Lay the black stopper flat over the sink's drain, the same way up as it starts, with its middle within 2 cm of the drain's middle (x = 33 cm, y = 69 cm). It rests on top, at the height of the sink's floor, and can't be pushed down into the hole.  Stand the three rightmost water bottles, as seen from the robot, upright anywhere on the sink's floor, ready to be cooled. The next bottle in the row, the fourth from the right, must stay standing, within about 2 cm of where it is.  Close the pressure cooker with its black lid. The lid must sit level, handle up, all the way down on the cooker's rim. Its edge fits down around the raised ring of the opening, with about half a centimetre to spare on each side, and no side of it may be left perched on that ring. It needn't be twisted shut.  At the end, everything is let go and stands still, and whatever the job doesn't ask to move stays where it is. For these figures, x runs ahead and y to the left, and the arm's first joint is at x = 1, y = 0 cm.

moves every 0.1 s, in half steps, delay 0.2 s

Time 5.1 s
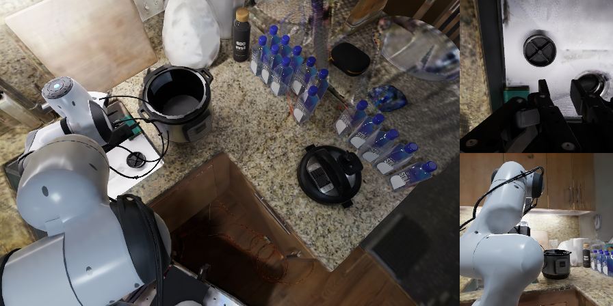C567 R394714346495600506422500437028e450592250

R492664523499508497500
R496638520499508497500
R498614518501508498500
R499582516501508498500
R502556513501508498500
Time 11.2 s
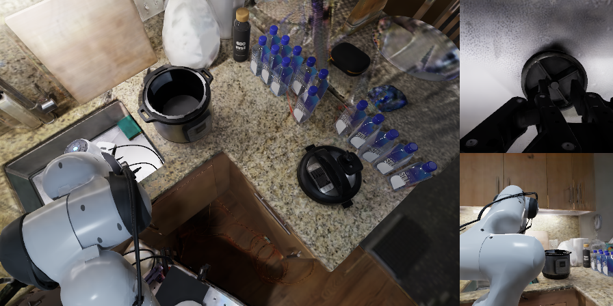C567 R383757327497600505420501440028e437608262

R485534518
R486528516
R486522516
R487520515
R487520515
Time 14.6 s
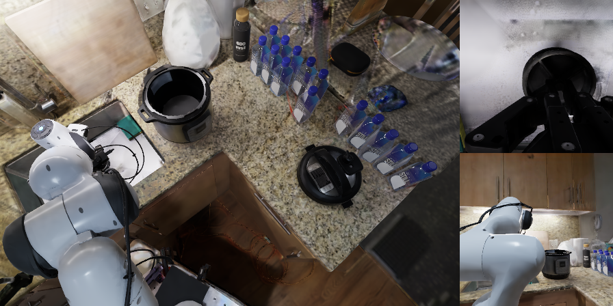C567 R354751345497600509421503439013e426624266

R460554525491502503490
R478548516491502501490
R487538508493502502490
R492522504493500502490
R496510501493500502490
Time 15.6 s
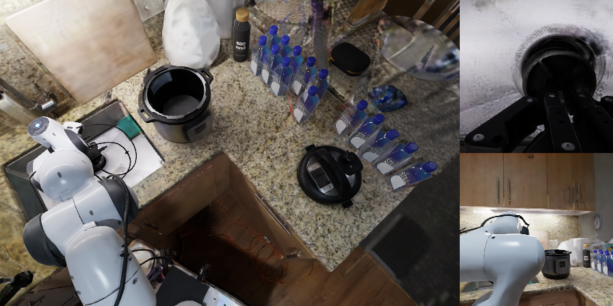C567 R346761351496600508420502440013e420640269

R500502494
R499504496
R499504496
R499504496
R499504496
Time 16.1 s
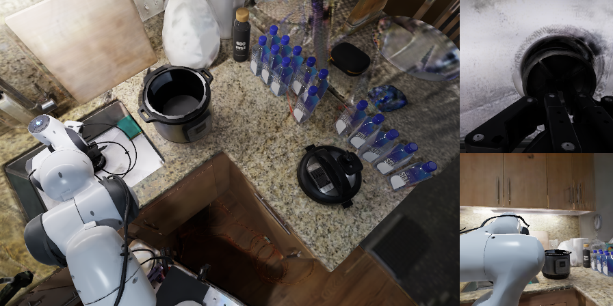C567 R346761351496600506420500440013e420640269

R499504496
R499504496
R499504496
R499504496
R499504496
R499504496
R499504496498500499516
R499504496498500499516
R499504496498500499516
R502500501500500500507
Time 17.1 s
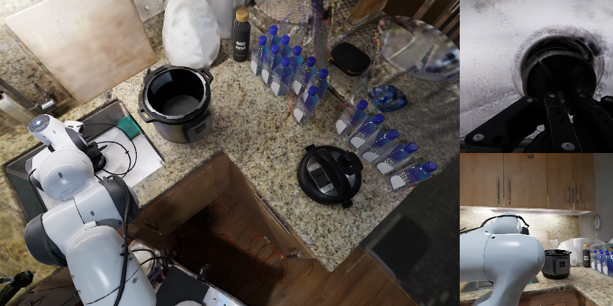C567 R345761350496600505420500440021e420641269

R507500504
R508500507
R508500507
R508500507
R506500506
R506500506
R507500504
R506486506
R506474506
R506440506
R503406505
R511360493
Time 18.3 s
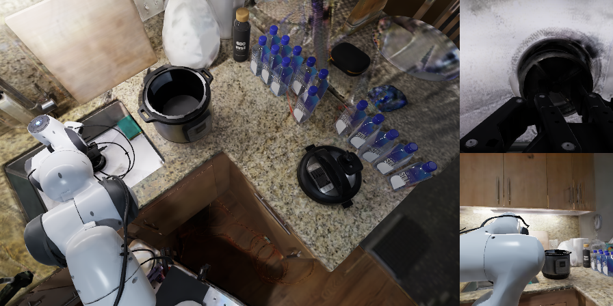C567 R346761350496600504420500440029e420639268

R520326479
R555320449
R590326420
R625344396
R647358382
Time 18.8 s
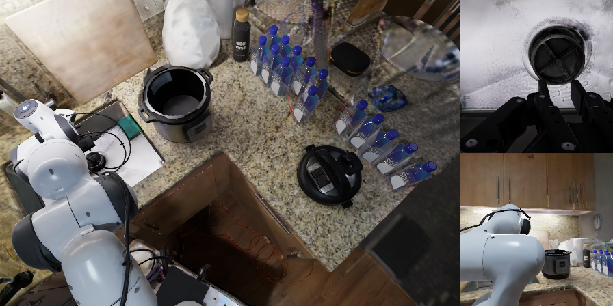C567 R349738352495600505420499441029e426624265

R661370378
R668380381
R676392388508500503500
R680400395509502503500
R684408403510502501500
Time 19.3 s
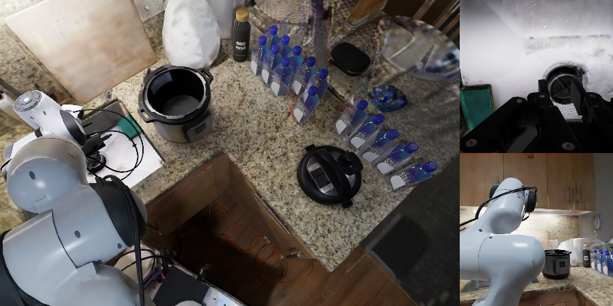C567 R375717337496600501420498441029e441597252

R684414409512502502500
R680416414512502502500
R678418420515504501500
R679420425515504501500
R680420427515504501500
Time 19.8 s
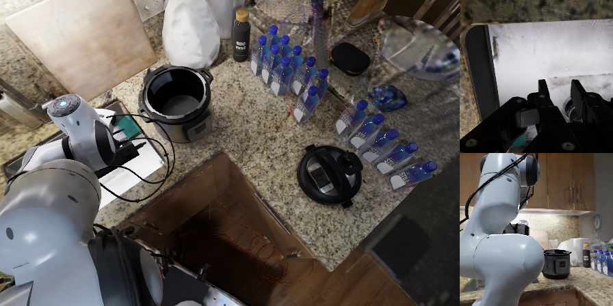C567 R408704325494600501418496442029e452580229

R681424432513504500500
R683426432513504500500
R681432438511504499500
R679436444511504499500
R676442451511504499500
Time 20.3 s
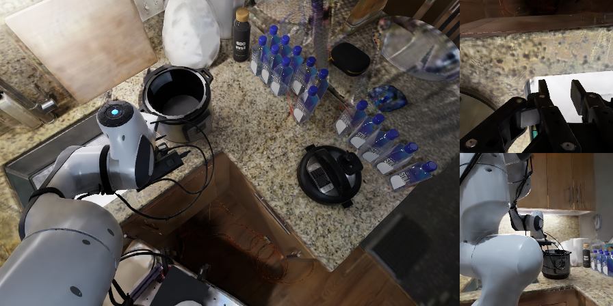C567 R443693317493600505417497445029e457575208

R675448457510504501500
R676456466508504501500
R678460473509502499500
R679466481507502498500
R681468488508502496500
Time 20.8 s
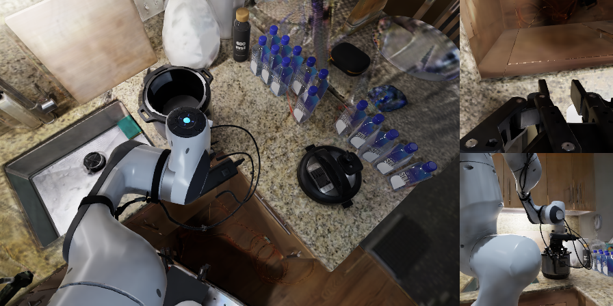C567 R477686311491599509414497448029e461574198

R683472500506502496500
R686478511506504496500
R688486518504504495500
R690492525
R688494529501502496500
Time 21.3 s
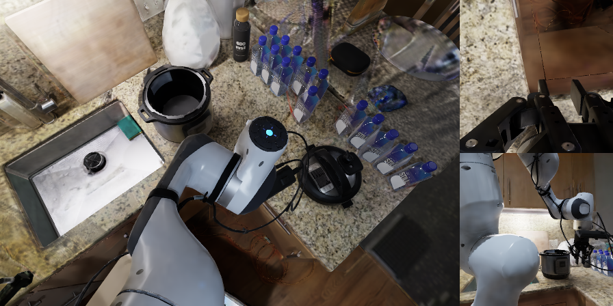C567 R512683309490599514412498452029e466574202

R689494533503504499500
R688492537
R690492538504504501500
R691494540
R693496541504504501500
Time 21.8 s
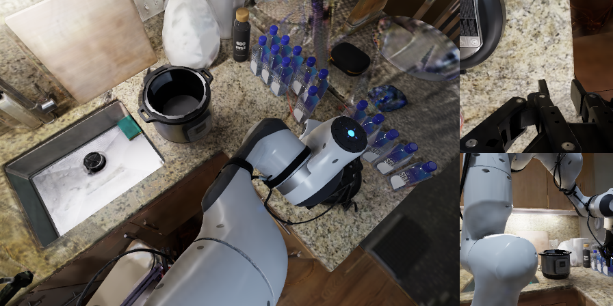C567 R547683311491598516411499455029e476577218

R680506541
R668514541503504499500
R635530543
R606540542
R568540537
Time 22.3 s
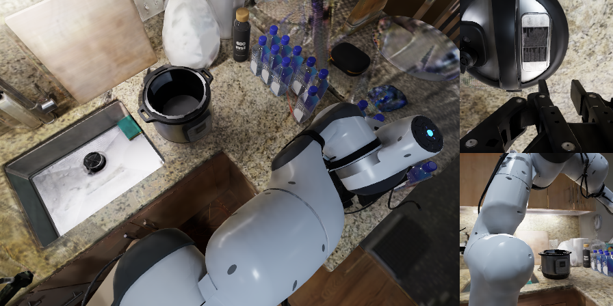C567 R578685315490598518409499458029e488586235

R539534534
R520514528
R512496521
R508484515
R506480513
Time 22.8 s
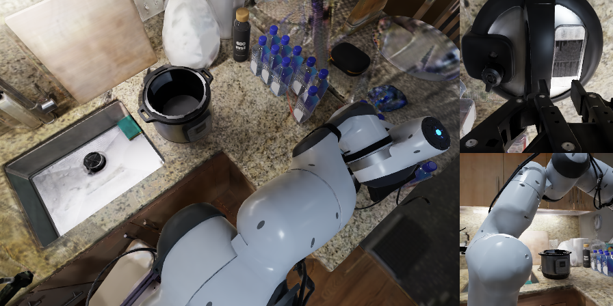C567 R586694318490598516410498457029e495594243

R505482510
R504484508
R499490504
R497494501
R494496500
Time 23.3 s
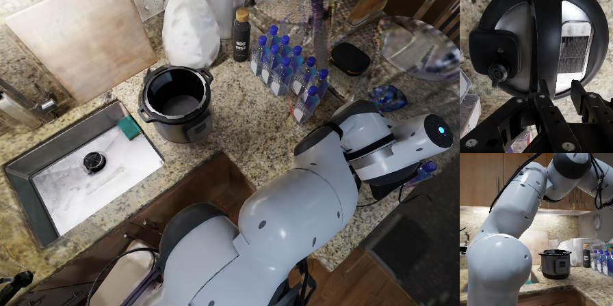C567 R587692320491598517410500457029e496595243

R494496498
R496498499
R497498497
R497500497
R497502497
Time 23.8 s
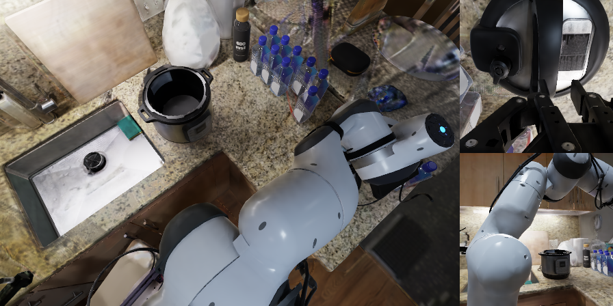C567 R587692320491598518410500457029e496595243

R497502497
R497502497
R497502497
R497502497
hold
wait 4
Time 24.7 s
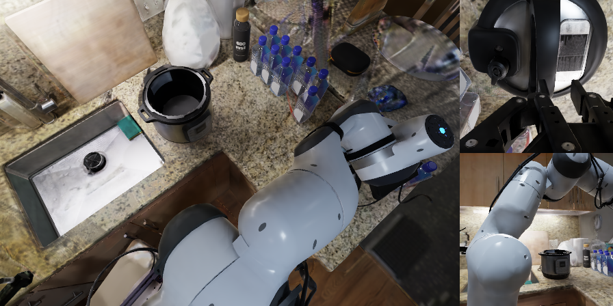C567 R586692319491598518410499457029e496594243

R504512501500502500537
R508526503500500500537
R511552506500500500534
R515574511501500498525
R518590516501498498516
R519596519501498498508
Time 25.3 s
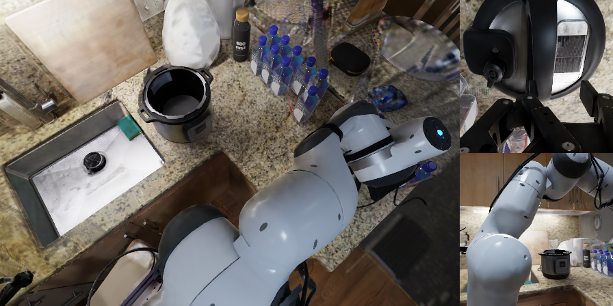C567 R585694319490598518409498458053e496595243

R517580518
R518562516
R518538515
R517520512
R518510510
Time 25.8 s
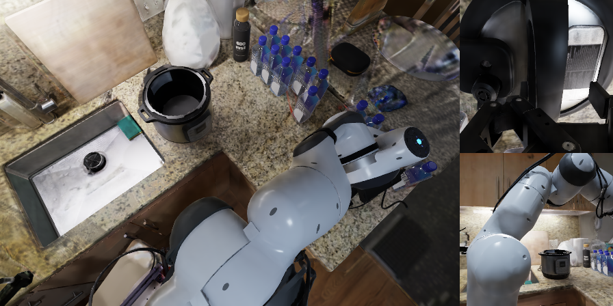C567 R585708321489598517409497458066e499599247

R518508510
R518508510
R518508510
R516510509
R514508509
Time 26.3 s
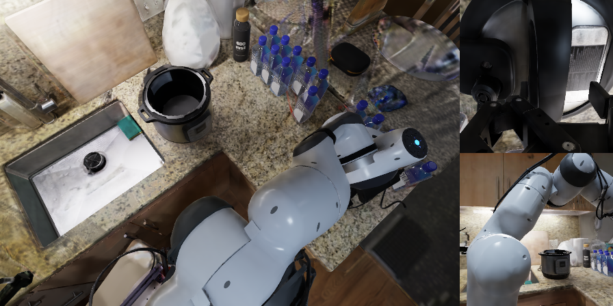C567 R586709321490598518410498457066e499600247

R510506508
R506504506
R503500503
hold
hold
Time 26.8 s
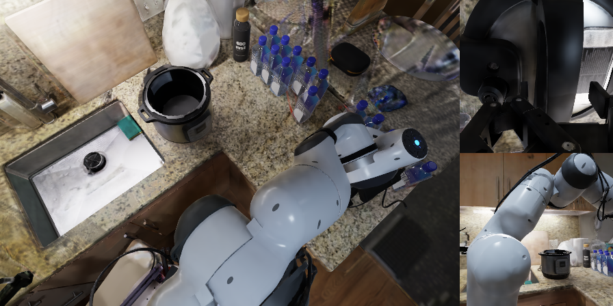C567 R587710322491598518410499457066e500601248

hold
hold
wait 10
R497500497500500500460
R497500497500500500460
R497500497500500500460
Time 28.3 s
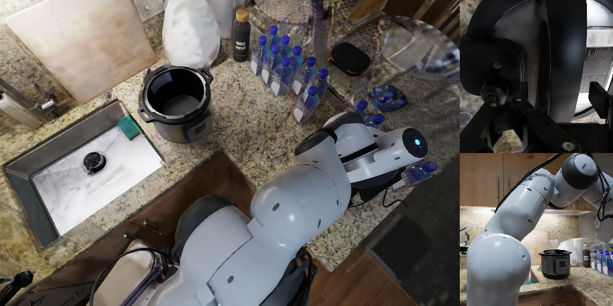C567 R588710322491598518410499457062e500601248

R497500497500500500460
R497500497500500500460
R496500499500500500466
R496500499500500500470
R496500499500500500470
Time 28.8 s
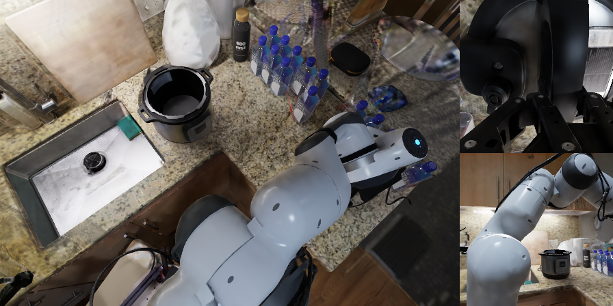C567 R588710322491598518410499457031e500601248

R496500499500500500470
R496500499
hold
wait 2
R498486499
R500474500
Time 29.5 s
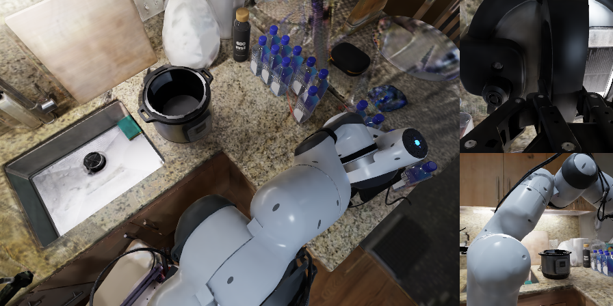C567 R587710322491598518410499457031e500601248

R502440501
R502408501
R505356504
R511314504
R509284505
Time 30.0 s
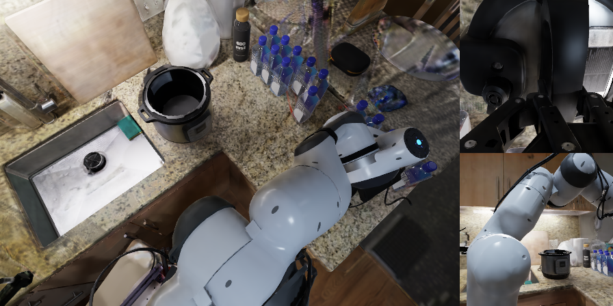C567 R585705322489598518410498456031e498598246

R506272508499504496490
R477292518497504495490
R451316526497504495490
R410358542496506494490
R379390555496506494490
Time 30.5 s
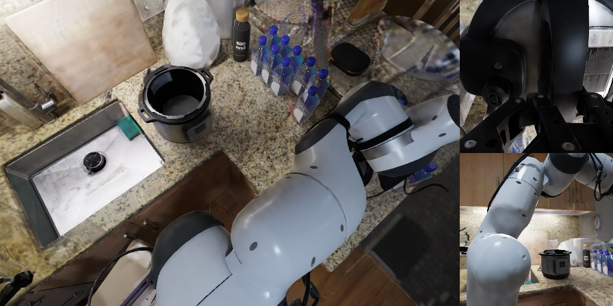C567 R580671323487597520411498455031e492590239

R355416561496506494490
R341432559496506494490
R341438555498506493490
R346436552501506492490
R353436556503508491490
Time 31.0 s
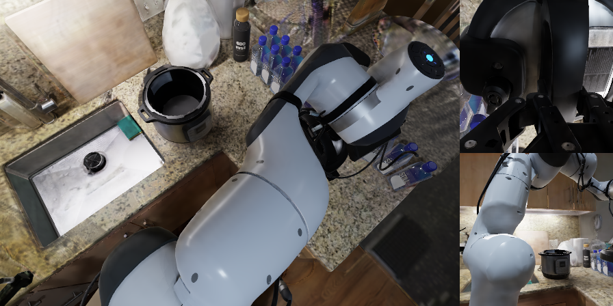C567 R555660334486598517411496454031e483584234

R358438560503508491490
R360442565505510491490
R363446570506510489490
R363450577506510489490
R363452581506508489490
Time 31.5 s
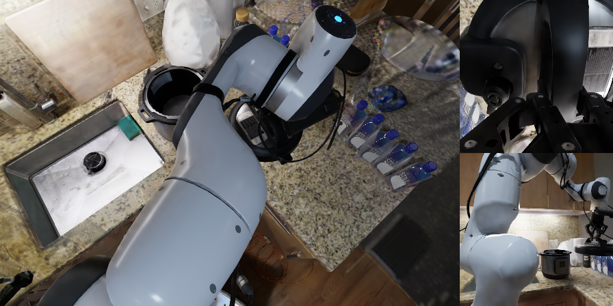C567 R517654346486598515412494454031e472580229

R365456588507508492490
R368456593507510492490
R372458601507510492490
R375458610507510492490
R376462621507510492490
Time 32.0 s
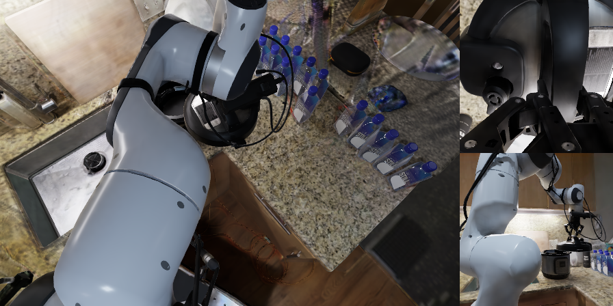C567 R484652356486598514412495453031e466580230

R375466629507510492490
R386474628507510492490
R396480623507510492490
R427498606506508494490
R451514591506508494490
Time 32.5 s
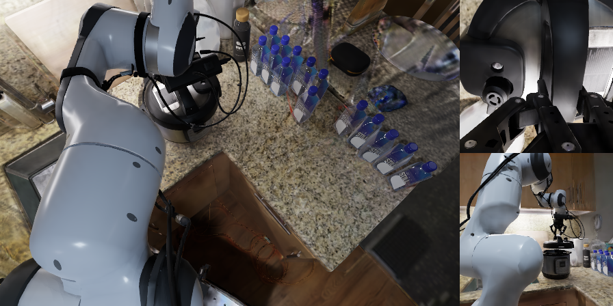C567 R455652370487598515412496454031e462583239

R484518573506510494490
R507514561506510494490
R518496552508510494490
R520480547510508495490
R520478542508508494490
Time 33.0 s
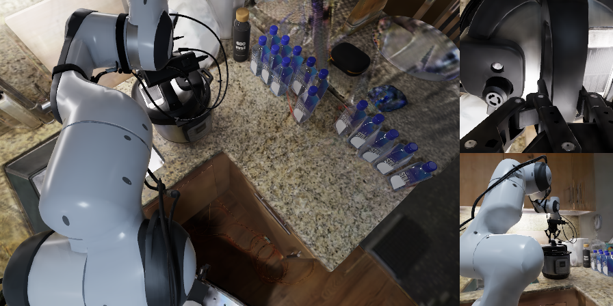C567 R446659376488598514411495454031e459588246

R520478542508508494490
R520478542508508494490
R520478542508508494490
R518478540508508494490
R512476534508506496490
R507476523505502497490
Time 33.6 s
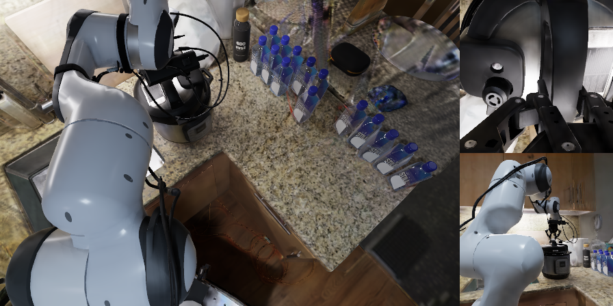C567 R448659379490598515410498456031e459589248

R500478513
R497484503
R497492497
R498500493
R499504491
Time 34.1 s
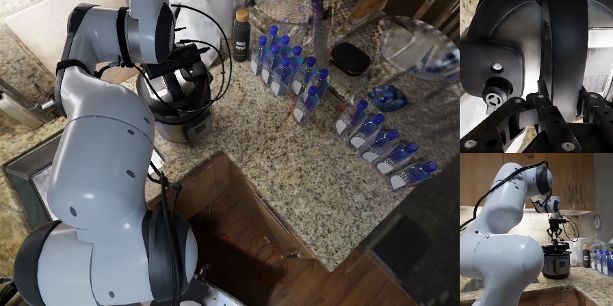C567 R449656383491598519410500457031e459590250

R499504491
R501502492
R502500494
hold
hold
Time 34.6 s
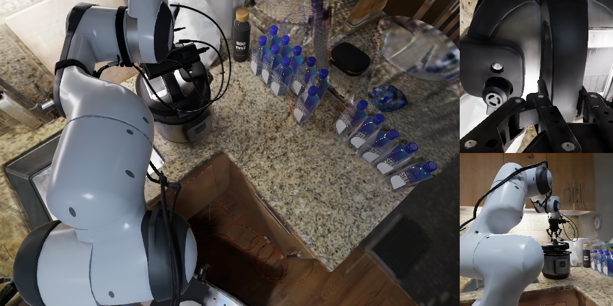C567 R449656382491598518410500457031e459590250

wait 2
R501506496
R503514497
R506524496
R506532496
R503536497
R502536501
R501532504
R501532504
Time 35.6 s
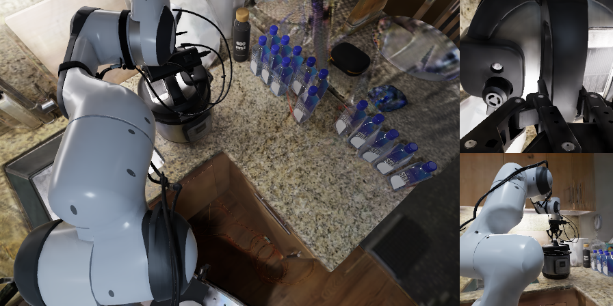C567 R450660381492598516410499457031e459590250

R500526506
R498518506
R498512506
R498512506
R498512506
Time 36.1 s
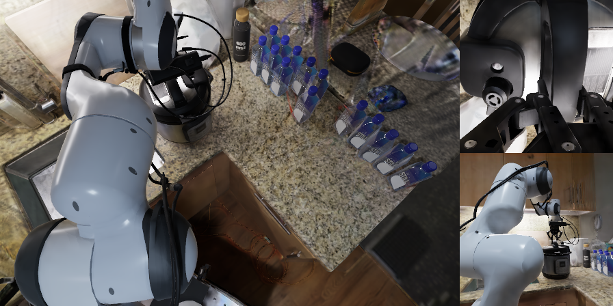C567 R450662381492598516409499458031e459591250

R498512506
R499512502
R498508499
R499508497
R497508495
R498508493
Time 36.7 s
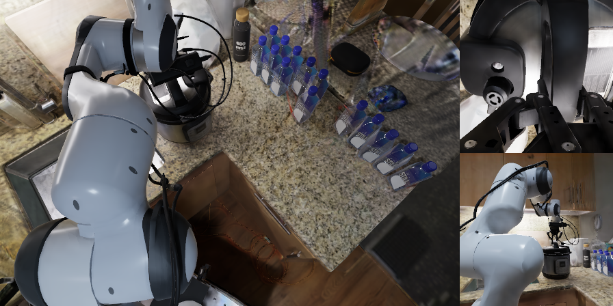C567 R450663382492598518410500457031e459590250

R498508493
R498508493
R498508493
R498508493
R498508493
